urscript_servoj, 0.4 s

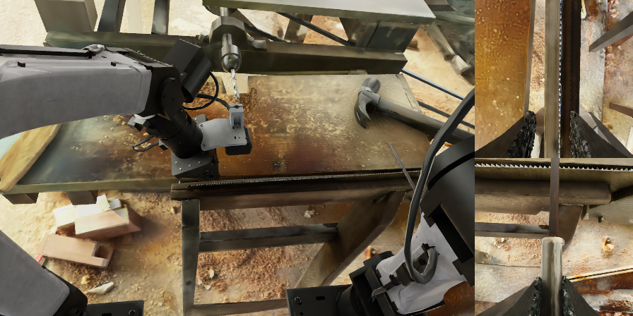R joints -80 79 35 -44 -37 -83, 135 -392 52, 60 8 -80, 8 -100 -5, 15. L joints -33 93 58 -41 20 51, 241 -3 77, 1 -41 -91, -100 -5 1, 27. Camera -86 5 585, 57 -9 -82, -8 -100 5
servoj([-1.3936, 1.3776, 0.6101, -0.7737, -0.6522, -1.4544]) # right
rq_move(214) # right
servoj([-0.5721, 1.6153, 1.0043, -0.7069, 0.3445, 0.8982]) # left
rq_move(182) # left

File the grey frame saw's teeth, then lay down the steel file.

servoj([-1.4038, 1.3679, 0.6518, -0.7763, -0.6592, -1.4337]) # right
rq_move(255) # right
rq_move(183) # left
